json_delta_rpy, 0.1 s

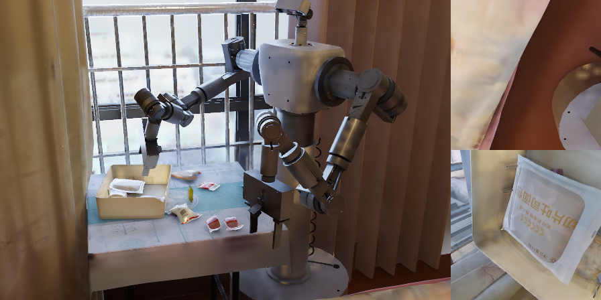R 529 -271 144, -9 -61 -79, 27 75 -60, 94. L 487 422 136, 2 -2 -100, 1 -100 2, 94. Camera 1296 1410 860, -53 -78 -34, -83 56 0

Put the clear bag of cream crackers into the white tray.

{"done": true}
